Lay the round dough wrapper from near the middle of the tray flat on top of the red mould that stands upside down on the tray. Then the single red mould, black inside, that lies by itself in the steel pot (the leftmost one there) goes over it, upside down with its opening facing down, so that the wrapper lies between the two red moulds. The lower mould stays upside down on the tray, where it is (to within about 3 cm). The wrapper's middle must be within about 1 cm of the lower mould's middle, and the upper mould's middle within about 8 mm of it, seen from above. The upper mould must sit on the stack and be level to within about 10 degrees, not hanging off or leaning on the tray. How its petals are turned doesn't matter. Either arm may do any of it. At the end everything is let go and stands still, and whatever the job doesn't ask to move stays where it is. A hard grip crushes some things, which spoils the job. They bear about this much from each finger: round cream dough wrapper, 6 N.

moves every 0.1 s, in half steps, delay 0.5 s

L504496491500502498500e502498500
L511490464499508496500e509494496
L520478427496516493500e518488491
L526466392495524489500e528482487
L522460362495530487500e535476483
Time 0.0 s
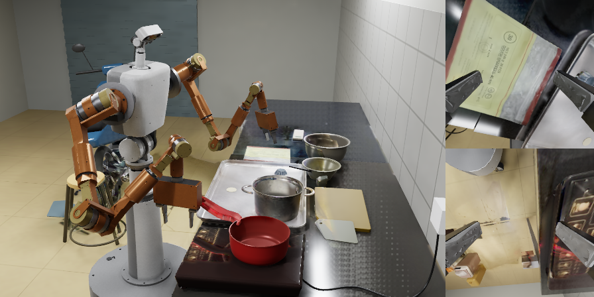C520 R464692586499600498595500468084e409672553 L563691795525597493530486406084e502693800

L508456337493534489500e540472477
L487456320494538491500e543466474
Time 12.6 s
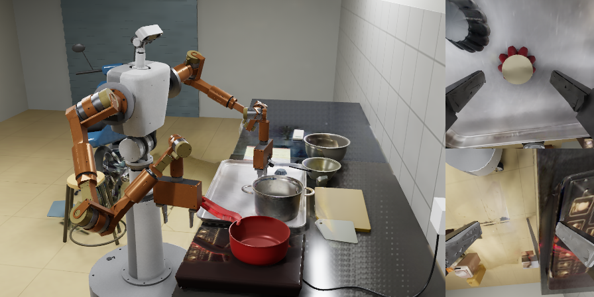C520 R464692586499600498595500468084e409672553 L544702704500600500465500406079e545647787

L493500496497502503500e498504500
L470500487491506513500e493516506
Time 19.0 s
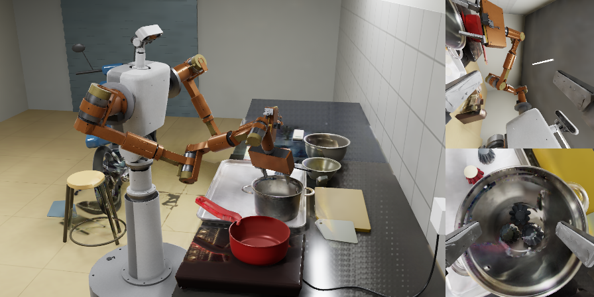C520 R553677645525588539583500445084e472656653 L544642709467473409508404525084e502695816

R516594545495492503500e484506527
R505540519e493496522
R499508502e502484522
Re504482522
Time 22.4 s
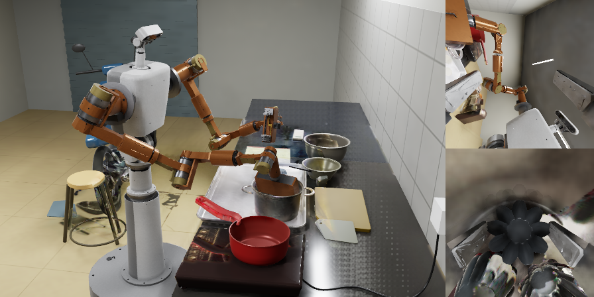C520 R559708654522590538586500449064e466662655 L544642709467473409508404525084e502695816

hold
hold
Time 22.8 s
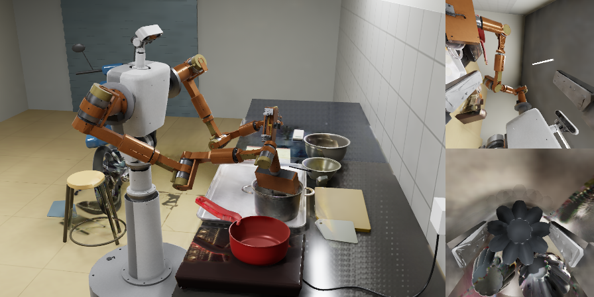C520 R560702653523590538586499449064e467663652 L544642709467473409508404525084e502695816

R508434492513516493500e500504492
R510384489521524484500e500508485
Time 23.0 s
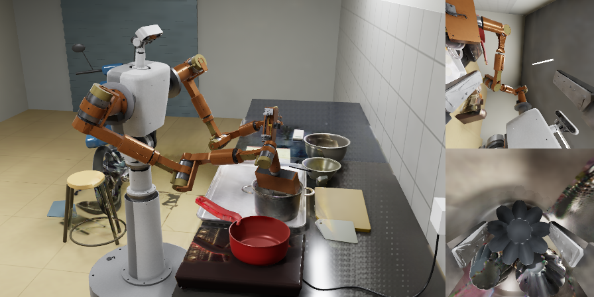C520 R560702652523590537586499449064e467664650 L544642709467473409508404525084e502695816

R502362491524524481500e499508482
R489374497522518482500e498508484
R487418499514510488500e498506490
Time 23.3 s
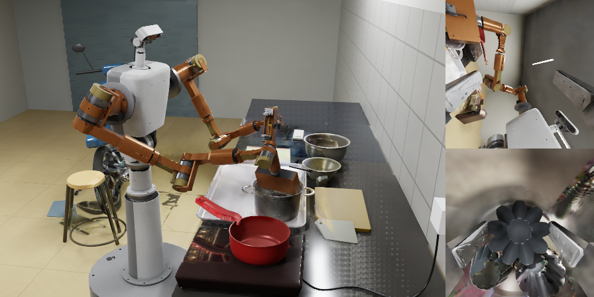C520 R560702652523590537586499449064e467664650 L544642709467473409508404525084e502695816

R494470500505504495500e499502496
R498494500
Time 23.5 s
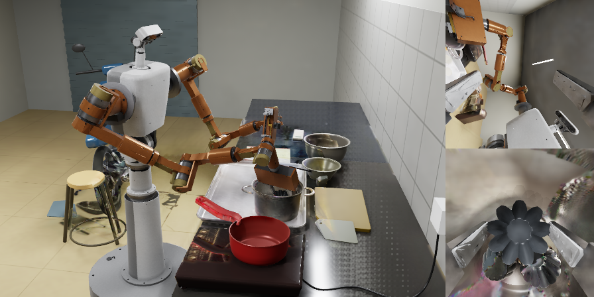C520 R560693652529586542582501442064e467664649 L544642709467473409508404525084e502695816

hold
hold
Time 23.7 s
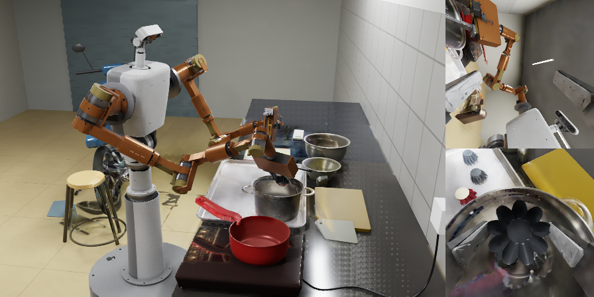C520 R560677651539580546576500435064e467665647 L544642709467473409508404525084e502695816

hold
R501500504500498500500e500500498
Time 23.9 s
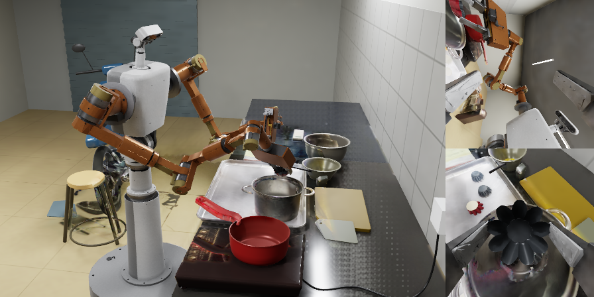C520 R559670651543576548574500433064e467665647 L544642709467473409508404525084e502695816

R503498518505494495500e496504499
R502494532510492489500e490512501
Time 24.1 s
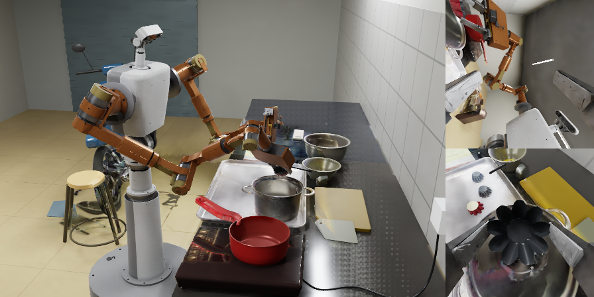C520 R559670651544576548574500433064e467665646 L544642709467473409508404525084e502695816

R500490548513488486500e484518500
R499486562516484483500e482522501
R496480571522482480500e476526502
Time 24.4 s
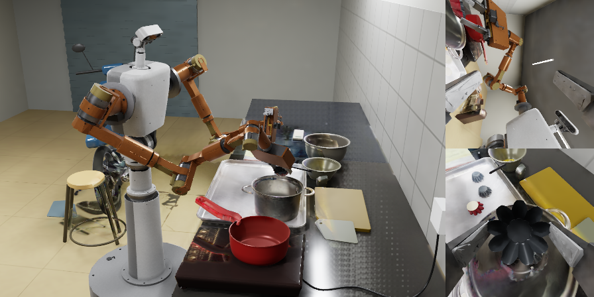C520 R559670651544576548574500433064e467665646 L544642709467473409508404525084e502695816

R486474576528482478500e471530501
R481468577529482478500e468530502
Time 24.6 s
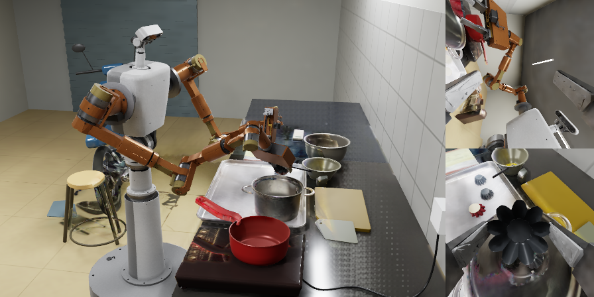C520 R559669654545573551576500435064e466666646 L544642709467473409508404525084e502695816

R474462577532482479500e468530502
R469456572536482480500e466530503
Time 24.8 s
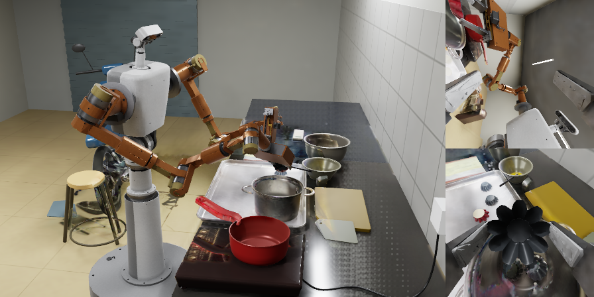C520 R559667659546568557579498439064e464668646 L544642709467473409508404525084e502695816

R463450565538484480500e464530503
R461448556539486482500e462530504
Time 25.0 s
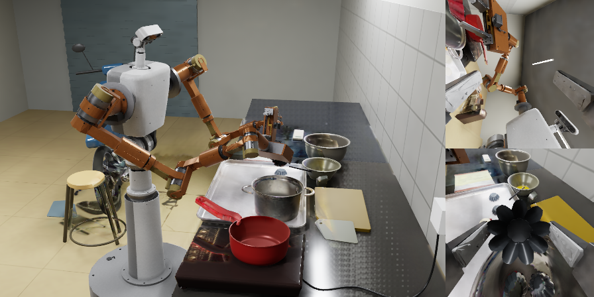C520 R559665667547558566583497444064e461671647 L544642709467473409508404525084e502695816

R460448543538488486500e464526503
R460450531536490489500e466524505
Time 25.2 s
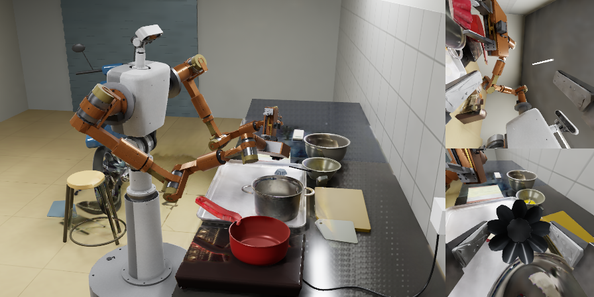C520 R556660676546546576586496450064e458675647 L544642709467473409508404525084e502695816

R464454522534492489500e468520504
R468460512531494492500e472518503
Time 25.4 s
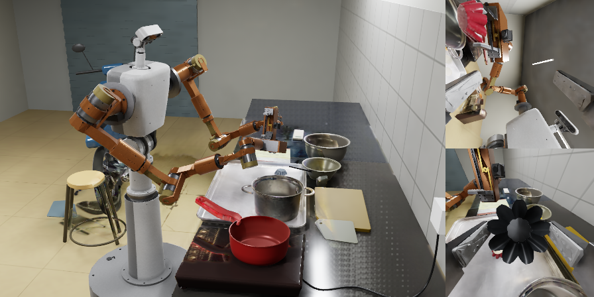C520 R553655684544531584589496455064e454678647 L544642709467473409508404525084e502695816

R475468506526494495500e478514502
R482478503518496497500e486510502
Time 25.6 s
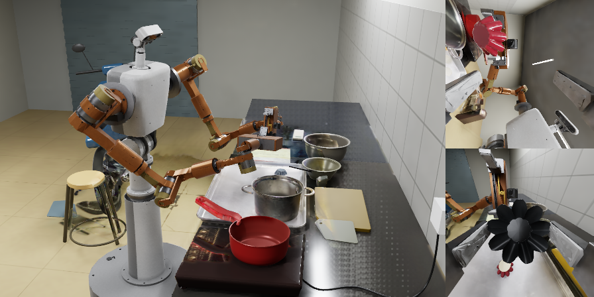C520 R548649689541515590591496459064e450681647 L544642709467473409508404525084e502695816

R490486501510498498500e490506501
R496496499e496502501
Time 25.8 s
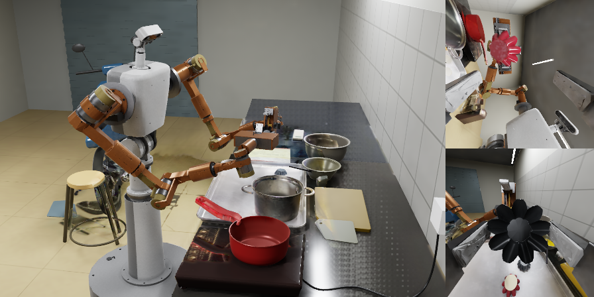C520 R544643692538501592592497462064e446683648 L544642709467473409508404525084e502695816

hold
hold
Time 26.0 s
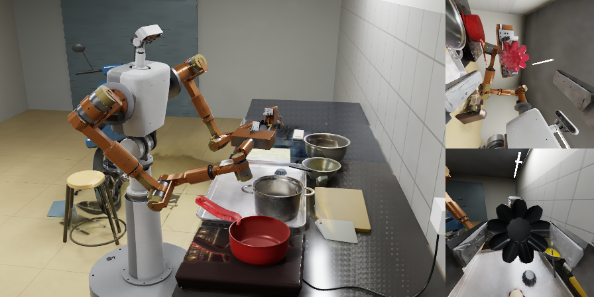C520 R541639694536489593593499464064e443685648 L544642709467473409508404525084e502695816

hold
hold
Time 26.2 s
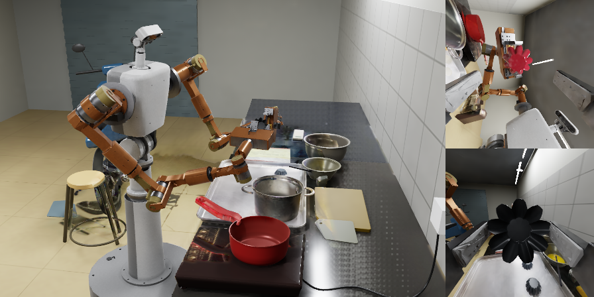C520 R539637694534484593594500465064e442686648 L544642709467473409508404525084e502695816

L488492462500500502500e490502461
L466474391501502506500e476498392
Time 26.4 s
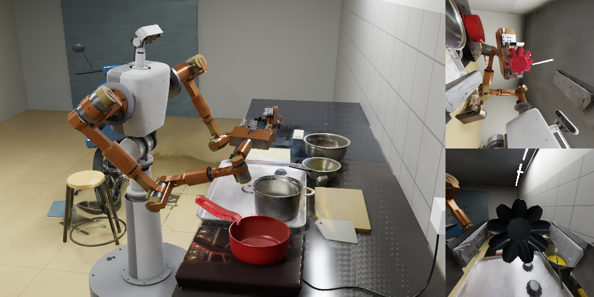C520 R539637694534483592594500466064e442686648 L544642709467473409508404525084e502695816

L457464379500502506500e474492383
L474474441e485494442
L495494489
hold
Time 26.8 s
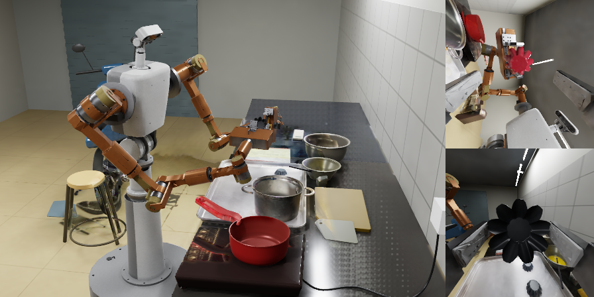C520 R539637694534483592594500466064e442686648 L544642708467474409509404525084e502695814

hold
hold
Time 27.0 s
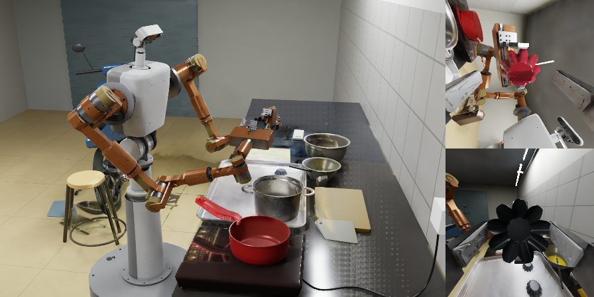C520 R539637694534483592594500466064e442686648 L540639695467473409511404525084e500695804

L500500500500500500495
L500500500500500500495
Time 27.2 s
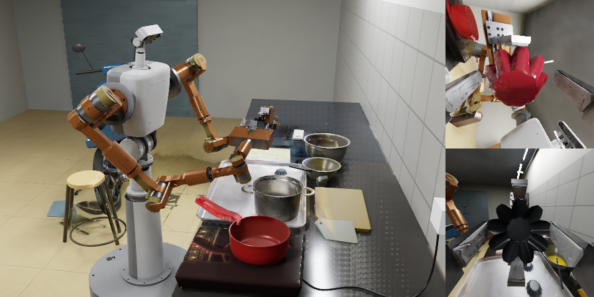C520 R539637694534483592594500466064e442686648 L538637691467472410512404525084e498694798

L500500500500500500493
L500500500500500500493
L500500500500500500493
L500500500500500500493
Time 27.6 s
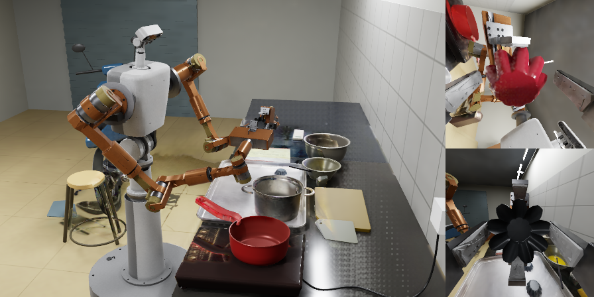C520 R539637694534483592594500466064e442686648 L538637691467472410512404525082e498694798

L500500500500500500493
L500500500500500500493
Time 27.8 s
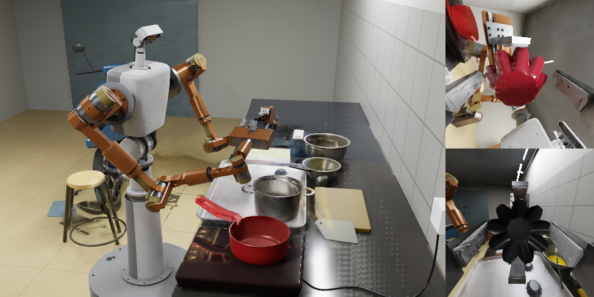C520 R539637694534483592594500466064e442686648 L538637691467472410511404525080e498694798

L500500500500500500493
L500500500500500500493
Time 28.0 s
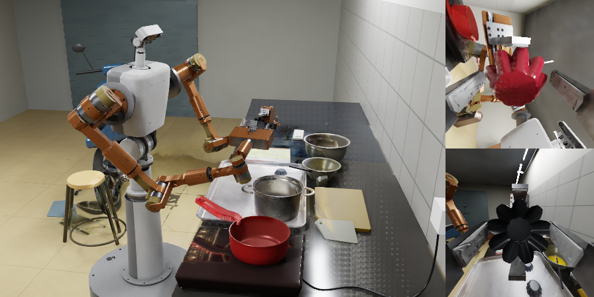C520 R539637694534483592594500466064e442686648 L538637691467472410511404525073e498694798

L500500500500500500493
L500500500500500500495
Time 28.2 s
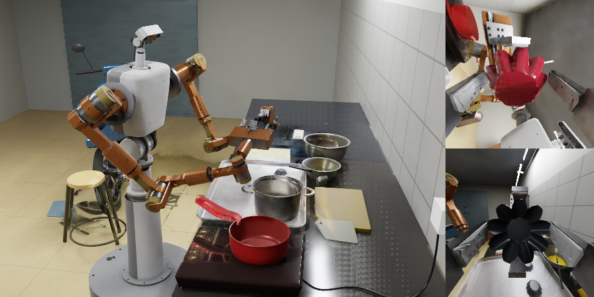C520 R539637694534483592594500466064e442686648 L538637691467472410511404525068e498694798

L500500500500500500495
R500500500500500500520 L500500500500500500507
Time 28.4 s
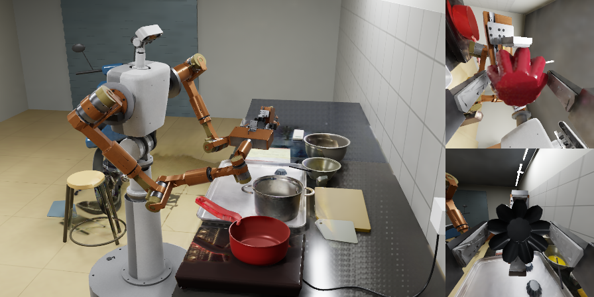C520 R539637694534483592594500465064e442686648 L538637691467473410511404525064e498694798

R500500500500500500520
R500500500500500500505
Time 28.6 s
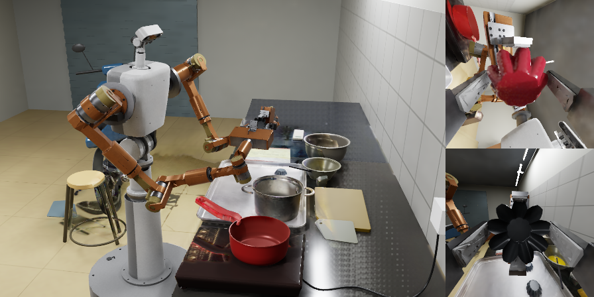C520 R539637694534483592594500465064e442686648 L538637691467473410511404525063e498694798

hold
hold
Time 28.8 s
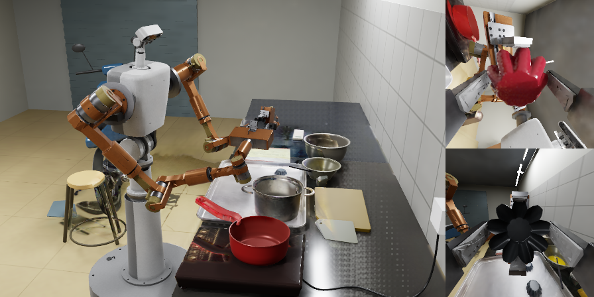C520 R539637694534483592594500465064e442686648 L538637691467473410511404525063e498694798

hold
hold
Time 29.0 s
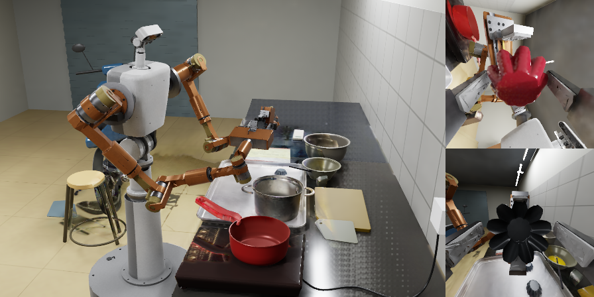C520 R539637694534483592594500466081e442686648 L538637691467473410511404525063e498694798

hold
hold
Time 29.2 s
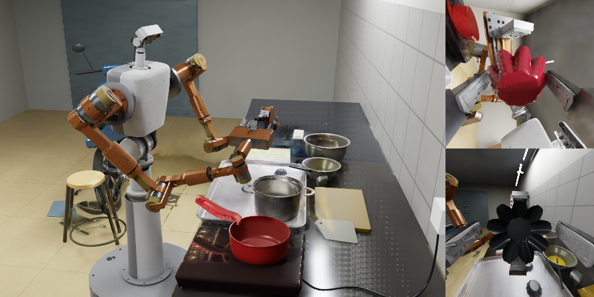C520 R539637694534483592594500466083e442686648 L538637691467473410511404525063e498694798

hold
R488482452e504504474
R456450363e510510427
R447448350e508510417
R472476431e502506458
R493498489
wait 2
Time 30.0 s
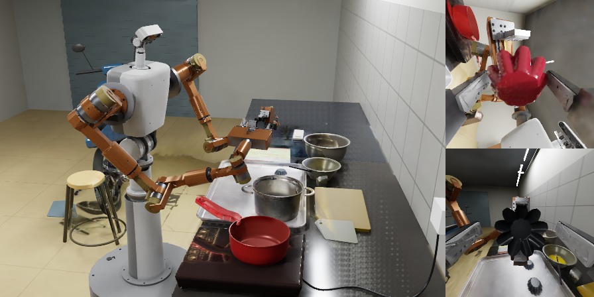C520 R536634686533483593594501467083e442687644 L538637691467473410511404525063e498694798

hold
L495502497502502500500e504498501
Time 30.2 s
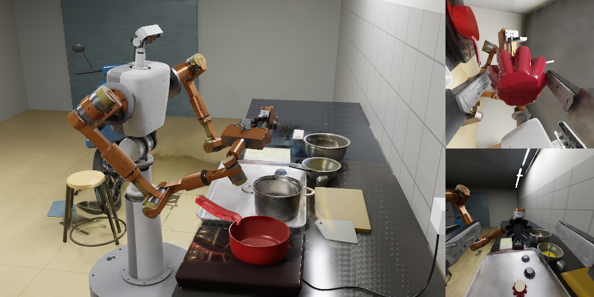C520 R531628672534482592594499465083e443687637 L538637691467473410511404525063e498694798

L480508487508508500500e512494497
L461516475516516498500e521490493
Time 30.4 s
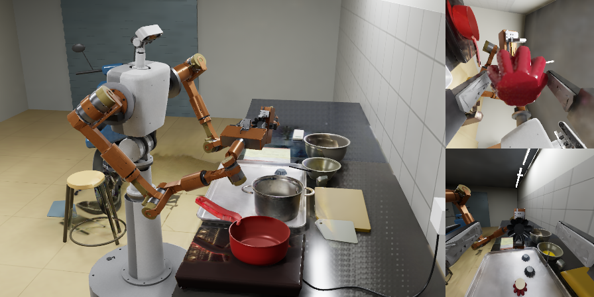C520 R531628671534483592594499465083e443688636 L538637691467473410511404525063e498694798

L444524467526522497500e530484490
L430536462534524495500e538478488
L424550462540526494500e544474487
L424564468550526493500e549468483
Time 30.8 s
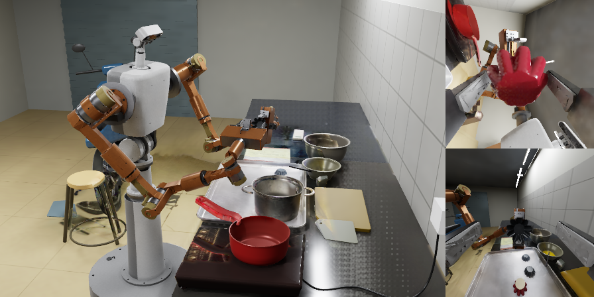C520 R531628671534483592594499465083e443688636 L537637690466474410512404524063e499694798

L428578477557524489500e553462482
L439588487561520487500e555458480
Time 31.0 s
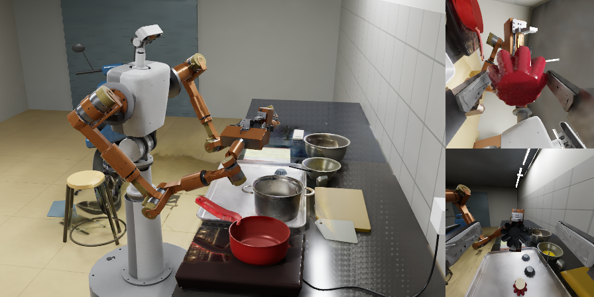C520 R531628671534483592594499465083e443688636 L532640687459481411513402515063e501693797

L454598499566512483500e555454480
L474604513569504480500e555452480
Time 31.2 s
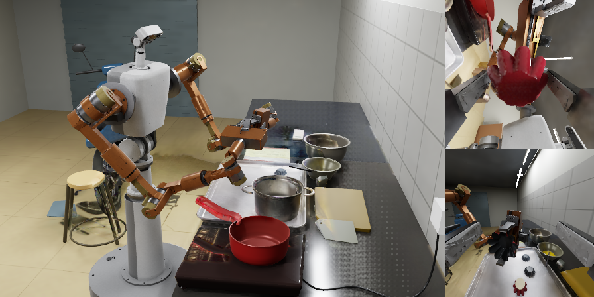C520 R531628671534483592594499465083e443688636 L526643684453490412513401504063e504691796

L496602526570498476500e552448478
L518598537569492472500e550446479
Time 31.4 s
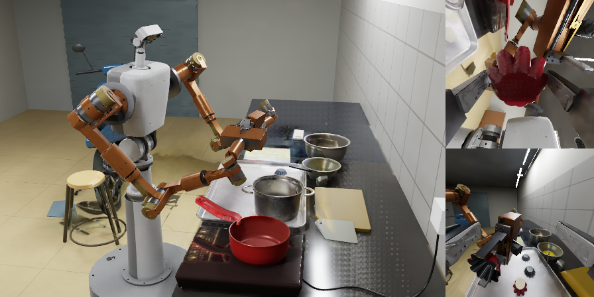C520 R531628671534483592594499465083e443688636 L515652679442512419509403478063e511686794

L536588544564484467500e546446480
L554574548559478464500e541448483
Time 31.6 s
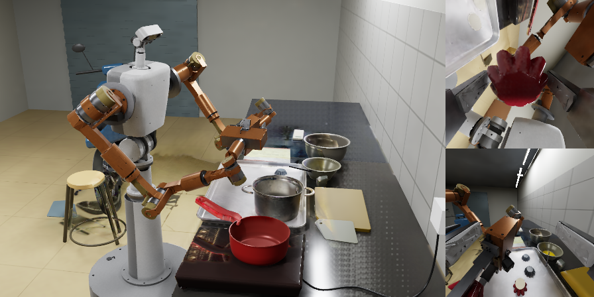C520 R531628671534483592594499465083e443688636 L508663678438534429503411455063e517682792

L565560551553476464500e537450482
L571544552544476464500e533452485
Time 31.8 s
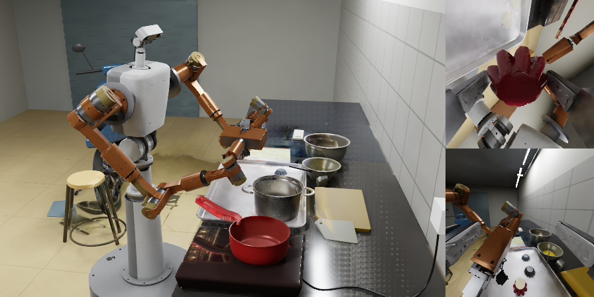C520 R531628671534483592594499465083e443688636 L506674680441557442496427432063e522677790

L570530548539474465500e528458487
L564520541531476469500e522462488
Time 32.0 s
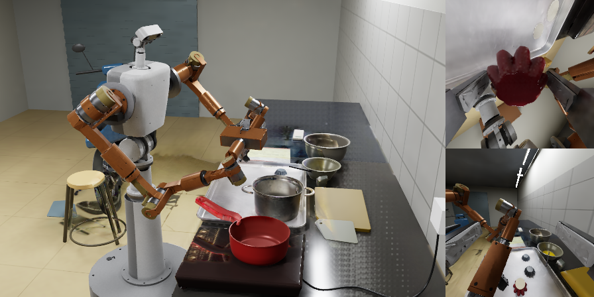C520 R531628671534483592594499465083e443688636 L508685685451576457493448415063e528671788

L554510534522482474500e518470491
L542504526515486480500e513478495
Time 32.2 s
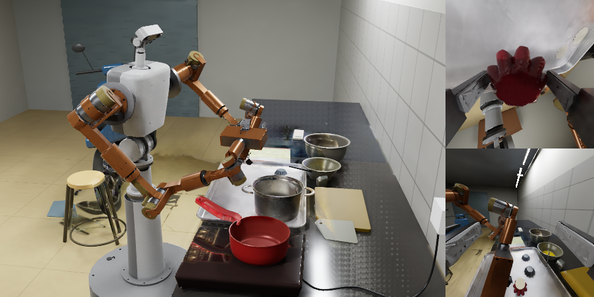C520 R531628671534483592594499465083e443688636 L512692689461587469494464407063e531667786

L524502514509492487500e507488496
L509500504e502496500
